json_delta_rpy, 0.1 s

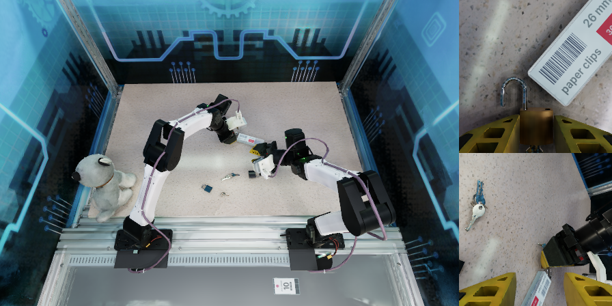R 284 -95 115, 34 81 -48, 55 24 80, 33. L 437 -11 14, 14 -41 -90, -93 -36 2, 24. Camera -190 -7 946, 51 0 -86, -1 -100 -1

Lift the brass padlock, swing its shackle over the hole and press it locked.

{"right": {"grip": 0.36}, "left": {"position": {"x": -0.1, "y": 0.0, "z": 2.7}, "grip": 0.00}}
